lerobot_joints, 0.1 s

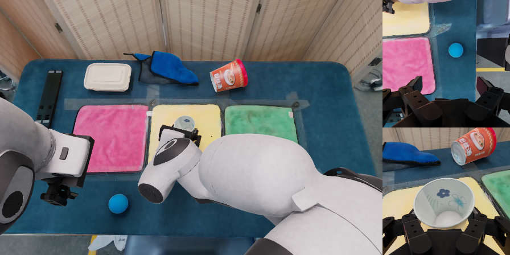R joints 8 28 26 -127 -113 132 96, 558 17 78, 79 -19 -59, -22 -98 1, 66. L joints -1 -42 0 -153 1 112 45, 330 246 307, 1 1 -100, -100 4 -1, 85. Camera 215 -35 869, 41 4 -91, 5 -100 -2
{"right_j1.pos": 8.2, "right_j2.pos": 27.8, "right_j3.pos": 26.3, "right_j4.pos": -127.1, "right_j5.pos": -113.1, "right_j6.pos": 131.9, "right_j7.pos": 95.8, "right_grip.pos": 77, "left_j1.pos": -1.0, "left_j2.pos": -41.6, "left_j3.pos": -0.3, "left_j4.pos": -153.2, "left_j5.pos": 0.9, "left_j6.pos": 112.2, "left_j7.pos": 45.4, "left_grip.pos": 100}

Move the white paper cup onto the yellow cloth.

{"right_j1.pos": 8.7, "right_j2.pos": 29.5, "right_j3.pos": 26.1, "right_j4.pos": -128.0, "right_j5.pos": -117.8, "right_j6.pos": 130.6, "right_j7.pos": 100.0, "right_grip.pos": 78, "left_j1.pos": -1.0, "left_j2.pos": -41.6, "left_j3.pos": -0.3, "left_j4.pos": -153.2, "left_j5.pos": 0.9, "left_j6.pos": 112.2, "left_j7.pos": 45.4, "left_grip.pos": 100}
